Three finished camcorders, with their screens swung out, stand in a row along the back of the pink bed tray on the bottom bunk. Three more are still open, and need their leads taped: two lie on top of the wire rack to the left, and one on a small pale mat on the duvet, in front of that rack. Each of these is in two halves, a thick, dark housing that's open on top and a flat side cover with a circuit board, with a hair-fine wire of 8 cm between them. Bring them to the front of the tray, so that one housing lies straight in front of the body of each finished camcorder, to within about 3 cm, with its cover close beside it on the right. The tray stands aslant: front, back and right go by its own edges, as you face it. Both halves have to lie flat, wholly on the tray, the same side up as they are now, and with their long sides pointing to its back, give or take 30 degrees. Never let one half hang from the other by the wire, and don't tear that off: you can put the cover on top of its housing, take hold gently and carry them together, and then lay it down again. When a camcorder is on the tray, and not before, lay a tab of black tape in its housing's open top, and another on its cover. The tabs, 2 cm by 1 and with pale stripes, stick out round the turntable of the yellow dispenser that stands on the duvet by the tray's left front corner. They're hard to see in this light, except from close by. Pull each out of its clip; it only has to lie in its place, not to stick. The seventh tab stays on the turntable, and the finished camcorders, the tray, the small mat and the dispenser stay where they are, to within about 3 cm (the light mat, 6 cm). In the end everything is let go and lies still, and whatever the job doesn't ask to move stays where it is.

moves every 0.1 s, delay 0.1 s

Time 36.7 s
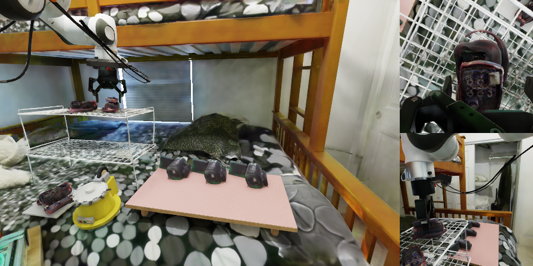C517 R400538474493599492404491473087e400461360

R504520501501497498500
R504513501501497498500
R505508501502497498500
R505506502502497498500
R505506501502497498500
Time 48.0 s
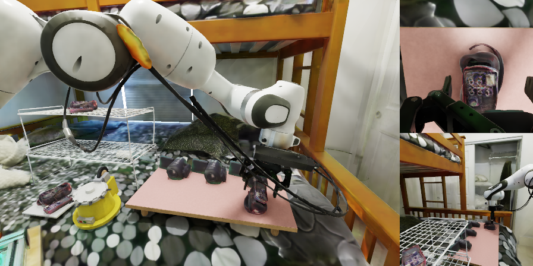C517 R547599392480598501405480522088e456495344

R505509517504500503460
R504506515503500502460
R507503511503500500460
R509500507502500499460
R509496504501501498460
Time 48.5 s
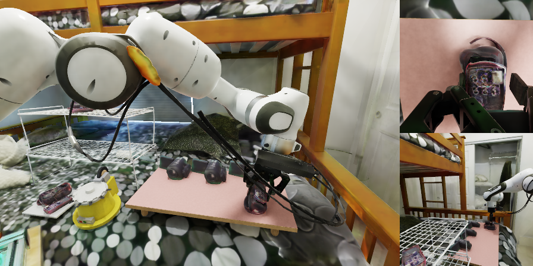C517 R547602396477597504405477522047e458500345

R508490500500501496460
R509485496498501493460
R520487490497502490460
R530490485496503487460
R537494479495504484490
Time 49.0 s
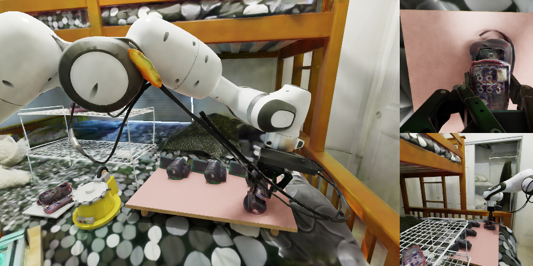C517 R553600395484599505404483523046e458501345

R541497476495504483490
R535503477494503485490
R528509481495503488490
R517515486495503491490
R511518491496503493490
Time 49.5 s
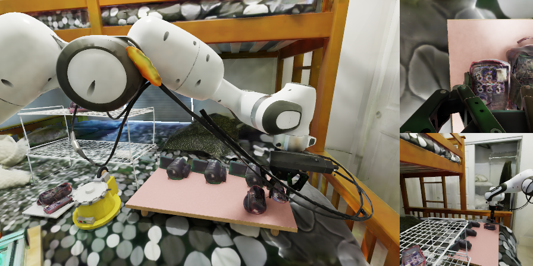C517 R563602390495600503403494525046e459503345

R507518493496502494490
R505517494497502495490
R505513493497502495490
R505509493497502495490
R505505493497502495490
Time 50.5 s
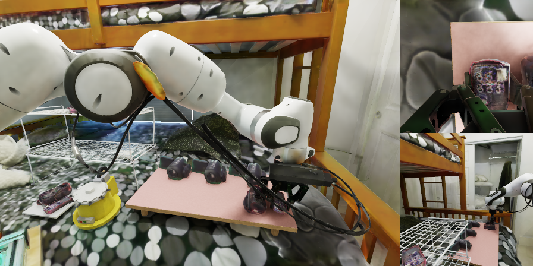C517 R563609390496600503403495525046e460506345

R505499493497502495514
R504499493496502496509
R504499493496502496509
R502499494497501497500
R500499495498501498500
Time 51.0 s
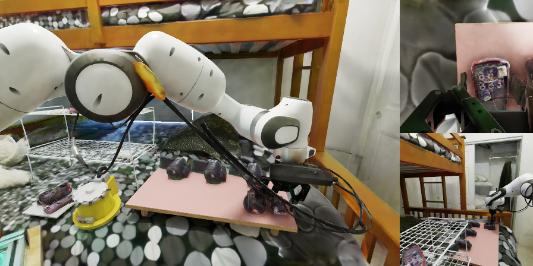C517 R565609389499600501404499526054e460506345

R498499496
R497497497
R497496498
R497496499
R498498500
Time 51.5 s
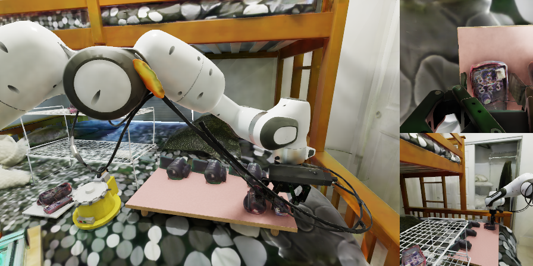C517 R565609388500600499404500527054e459505345

hold
hold
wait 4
R498495501
R496490501
R495481500
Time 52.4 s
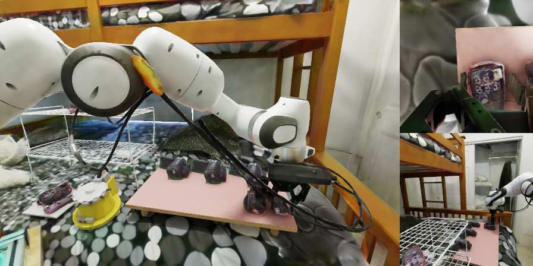C517 R564608388500600499404500527054e459503345

R495472499
R491457499
R486445499500502501500
R469441505499504502500
R453442512499505502500
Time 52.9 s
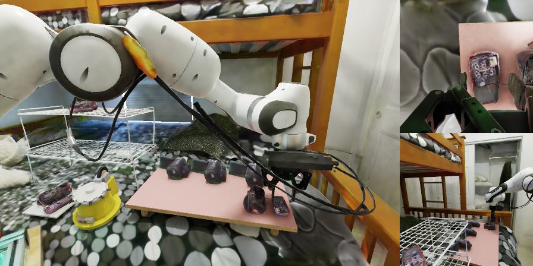C517 R564595389502600500404502528054e455494345

R434446522499505503500
R420450528499505503500
R413453530499505503500
R411454530499506502500
R412454528499506501500
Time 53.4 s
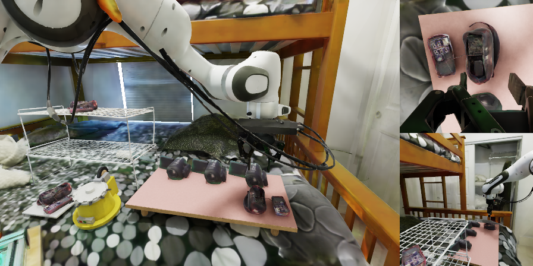C517 R541576402501600499406501535054e441475345

R415454527499506501500
R417454527499506500500
R419454527499505500500
R419454527499505501500
R420453527498505501500
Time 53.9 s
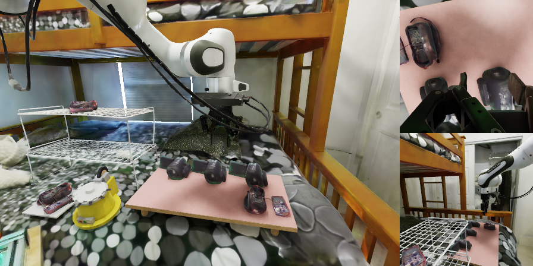C517 R509558417501600499409501542054e421460343

R422453528498506501500
R423453529498506501500
R424454529498506500500
R425454530498506500500
R425455530499506500500
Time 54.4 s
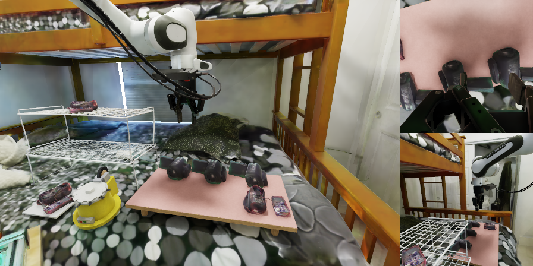C517 R483543430501600499413501549054e408453339

R425457530499506500500
R423461530499506501500
R421465530498506501500
R418472529498506501500
R416476530499506502500
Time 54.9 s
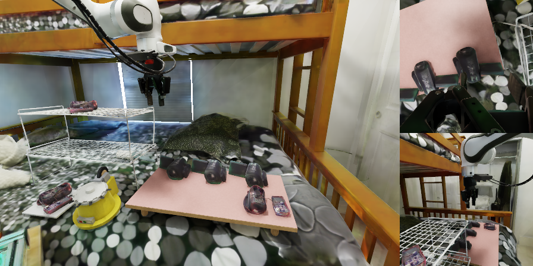C517 R450529443502600498417503556054e397450337

R415482529499506502500
R414487528499506502500
R413491527499506502512
R412493527498506502512
R412494526498506502510
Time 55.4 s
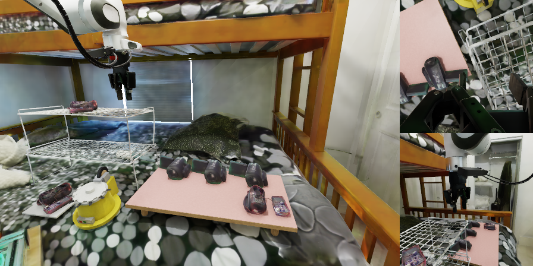C517 R417527453503600498422504562066e392450338

R413494527498506502500
R414496530498505502500
R416497532498505502500
R416498532498505502500
R417498532497506502500
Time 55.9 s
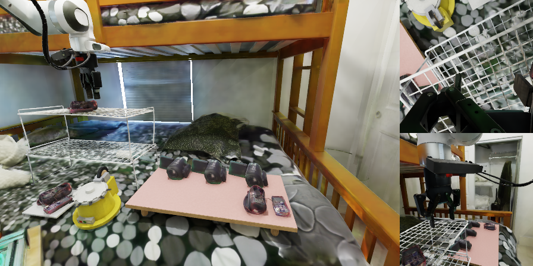C517 R386527460503600498426503567066e389451342

R429497527497505503500
R441497523497504503500
R465496517497503503500
R484495513497502502500
R496494510498501502500
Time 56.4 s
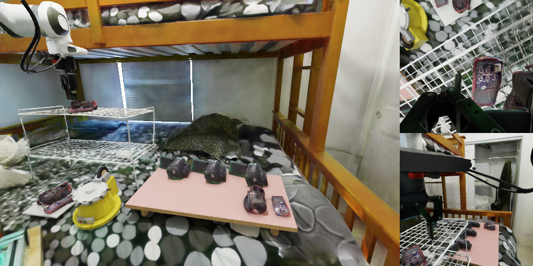C517 R365528466502600497429504570066e388454350

R499494508498500502500
R499494506498500502500
R499494505
R499494505
R498495505
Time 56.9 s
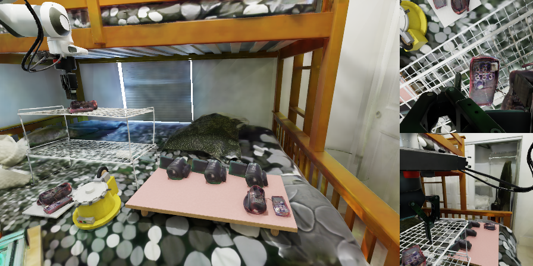C517 R365527467501600496429504571066e389455352

R499496504
R500498502
hold
hold
hold
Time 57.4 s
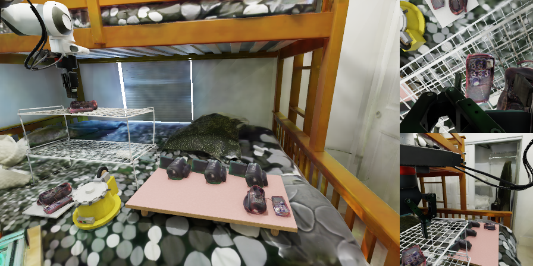C517 R365527468500600495429503571066e390456354

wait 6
R497506491499500501500
R494511484497500502500
R494518484497500503500
R493522486498500503500
R495521491
R495519496502500503500
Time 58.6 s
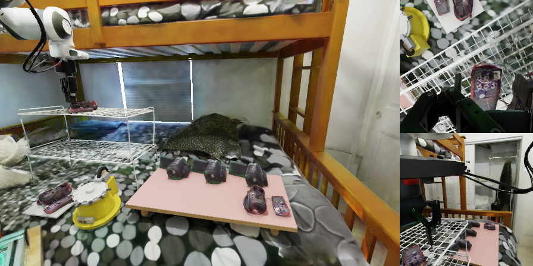C517 R364533464501600491429507570066e390456354

R496517498502501503500
R496515499503501503500
R496515499503501503500
R496515500503501503500
R496511500502501503500
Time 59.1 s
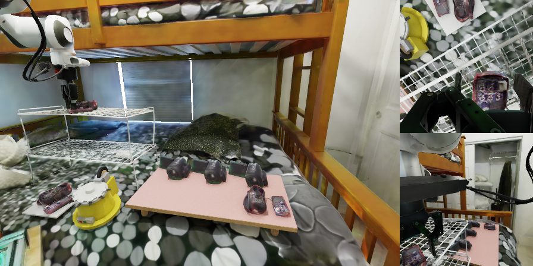C517 R364539464500600491429507570066e390456354

R496506500502501503500
R496502501503501503500
R496500502503501503500
R496500502503501503460
R496499501502501503460
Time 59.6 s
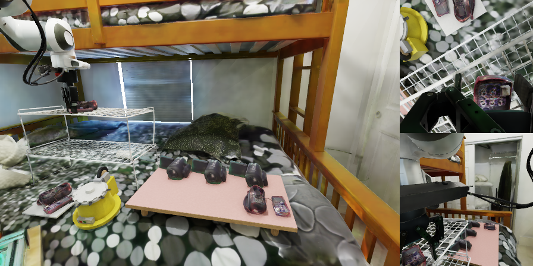C517 R364541464499600492429506570059e390456353

R497499500502500502460
R498499499501500501460
R500499499501500500460
R501499499500499500460
R501483502500499500460
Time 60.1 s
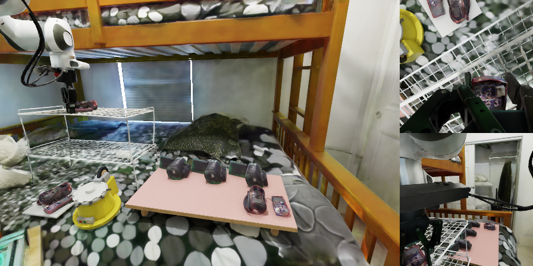C517 R363541464498600493429504571045e390455352

R501468505
R507460511
R513458515
R512470512
R509484509497499501490
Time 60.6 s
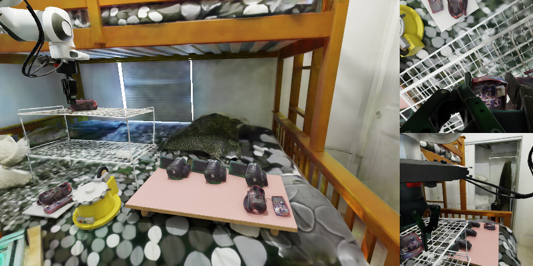C517 R366528467498600496430502571045e390455351

R504496506496499501490
R501502504496498501490
R500502503496498501490
R500501503496498501490
R499500504497499500490
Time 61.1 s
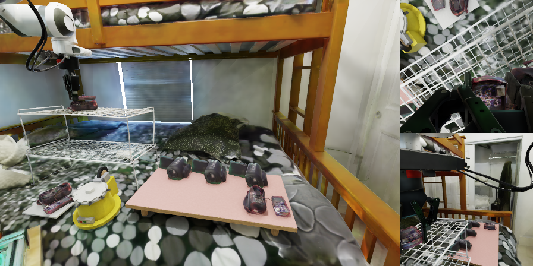C517 R367528467498600494430503571045e390456353

R499498505
R499497505
R500497503
R501498501
hold
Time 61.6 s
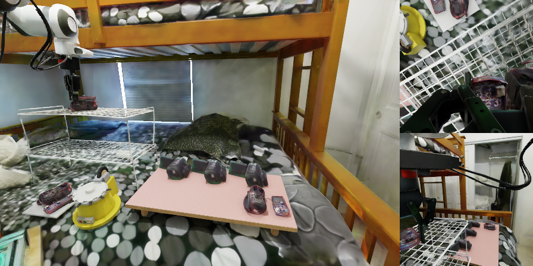C517 R366528468497600492429503570045e391457355

hold
hold
hold
hold
hold
hold
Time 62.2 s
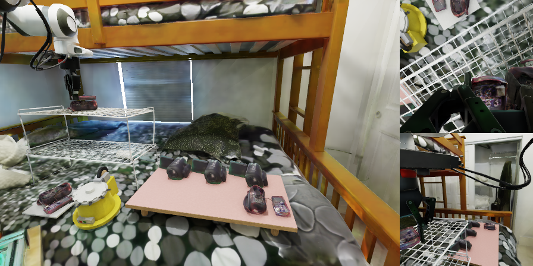C517 R367528468498600493429504570045e391457356

hold
hold
hold
R494499512501503501490
R487497525501506501490
R479495540501509503490
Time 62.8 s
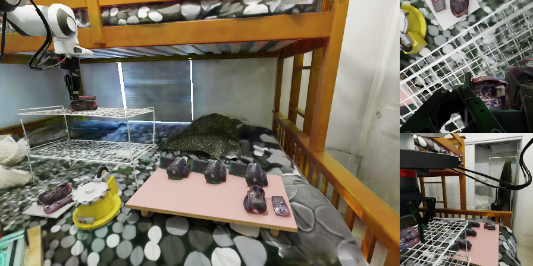C517 R365527470499600494432504573045e391459359

R473496552501511504490
R475502549500510505490
R481508542499508505490
R489511529498505504490
R495511519498503503490
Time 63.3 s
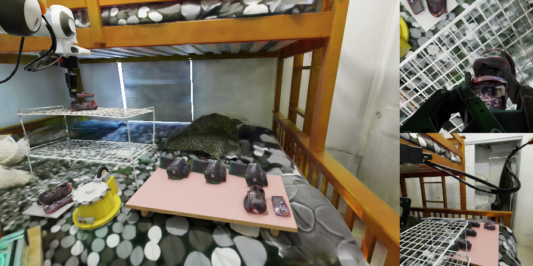C517 R358528482495600495439501579045e390465368

R498508512
R499505508
R499503506
R499503506
R499502506
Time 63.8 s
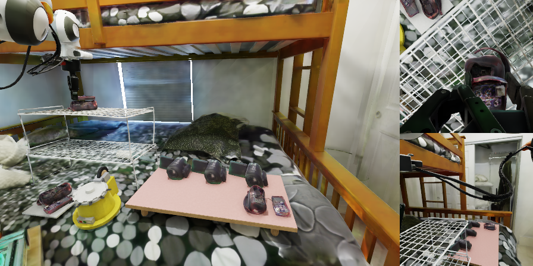C517 R358529483494600494440501580045e390468371

R500502506
R500502506500500500540
R500502506500500500540
R500502505500500501540
R499502504500500501536
R500502502500500501527
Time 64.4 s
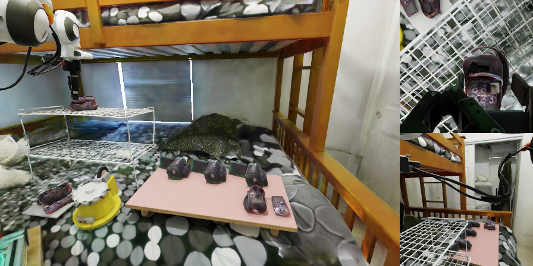C517 R358530484494600495440501580069e390469371

R500501501500500500519
R499500500500500500510
hold
hold
hold
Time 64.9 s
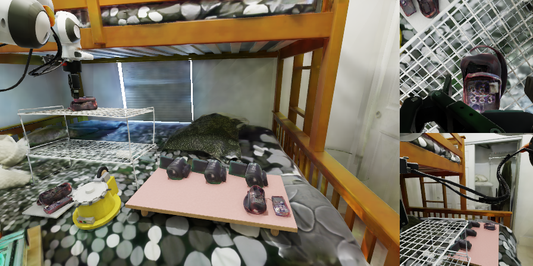C517 R357530485494600495440501580087e390470373

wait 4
R506504505499499499500
R511509511499497497500
R513515514500497497500
R512522515500496497500
R508525510500496498500
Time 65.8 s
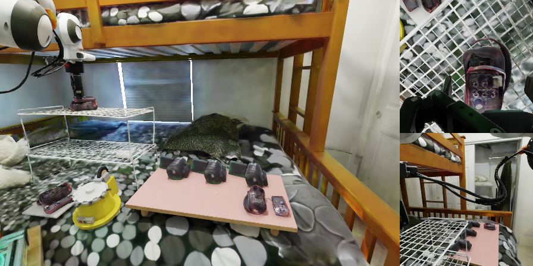C517 R361534486498600493440504580087e390471374

R504525507501496499500
R500523507502497500500
R499522506502497500500
R500516505502497500500
R500511505503497500500
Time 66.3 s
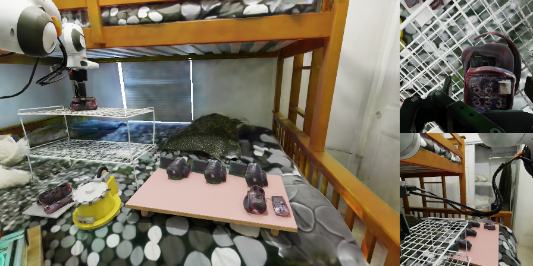C517 R362541487498600491440506579087e390473376

R500506505503497500500
R500504505503497500500
R501503504503497500500
R501503504503497500500
R501503503502498500460
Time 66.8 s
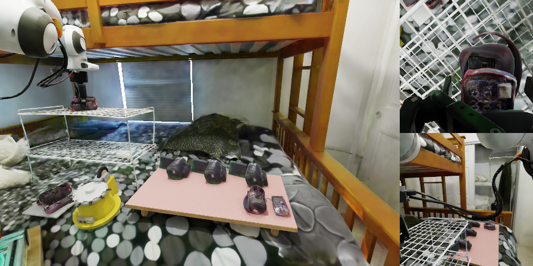C517 R361542488498600493439505579087e390473376

R502501500502499500460
R502499499501499500460
R502498498501500500460
R502497497500500500460
R502497497500500500460
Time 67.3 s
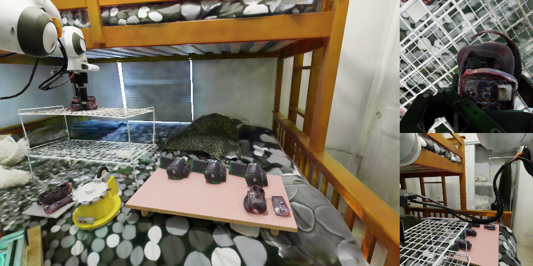C517 R362543489498600494437503578072e391473376

R501486500500500500460
R499474502
R498465502
R498460500
R497470499
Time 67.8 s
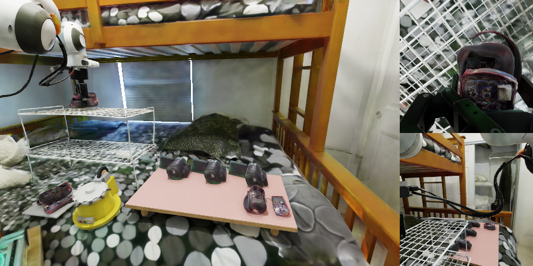C517 R363536489499600496438502578072e391472375

R496481499
R495492499497500501490
R495497499497500501490
R495499500497500501490
R495499500497500501490
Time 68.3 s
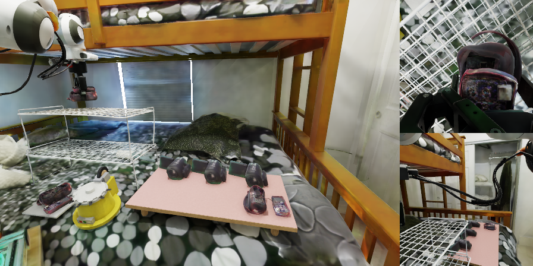C517 R363531488499600495437503578072e390472375

R495498502
R497497505
R499496506
R501496505
R502497503
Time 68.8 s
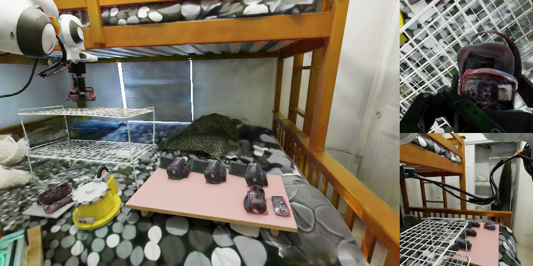C517 R362531488498600493437504578072e389474377

R501498501
hold
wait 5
R505491496
R508482493
R522481484500498499490
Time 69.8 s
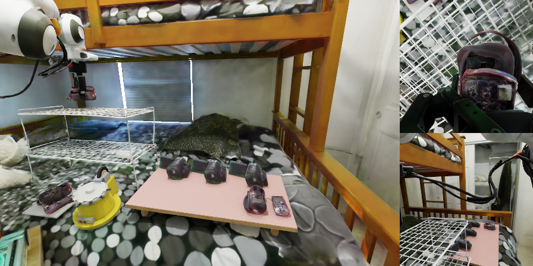C517 R363530489498600494438504578072e390472375

R534482476501496500490
R555488466501493500490
R570494456500492501490
R578499451501491501490
R581502448502491501490
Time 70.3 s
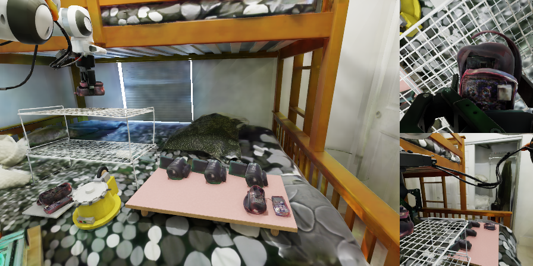C517 R386525479499600493431505572072e395465365

R580503447502491501490
R578504447503491500490
R577504448503491500490
R576504450503490500490
R575504451504490501490
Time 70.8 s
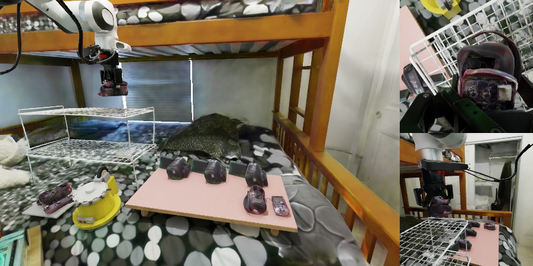C517 R415525464500600492424505565072e399456351

R575504453504490501490
R574510454504490501490
R573515456504490501490
R569525457504490501490
R566533458504489501490
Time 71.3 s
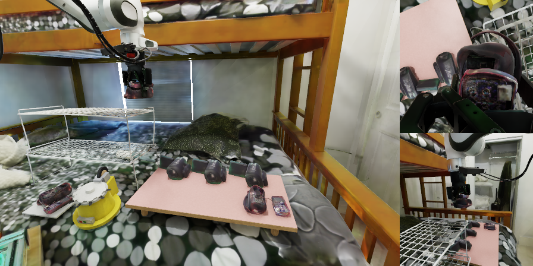C517 R447527447501600493417505555072e400452342

R561543460504489501490
R557551461505489501490
R553558463505490501490
R549563465505490500490
R548567467504490500490
